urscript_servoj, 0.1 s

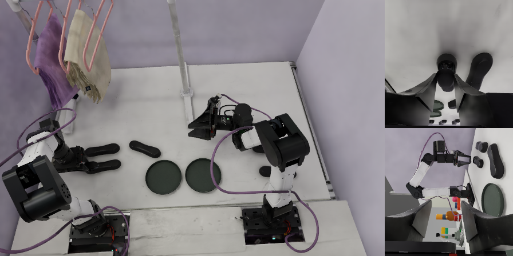R joints 17 110 39 71 -65 91, 294 -36 170, 13 99 1, 1 1 -100, 55. L joints 25 85 51 -54 -4 -73, 221 384 52, 0 7 -100, 99 13 1, 33. Camera -166 -26 967, 50 -1 -86, -5 -100 -1
servoj([0.2958, 1.9136, 0.6879, 1.2464, -1.1405, 1.5850]) # right
rq_move(91) # right
servoj([0.4383, 1.4909, 0.8932, -0.9456, -0.0647, -1.2692]) # left
rq_move(157) # left

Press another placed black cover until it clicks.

servoj([0.2960, 1.9155, 0.6869, 1.2414, -1.1331, 1.5822]) # right
rq_move(89) # right
servoj([0.4405, 1.4993, 0.8422, -0.8764, -0.0584, -1.2921]) # left
rq_move(187) # left
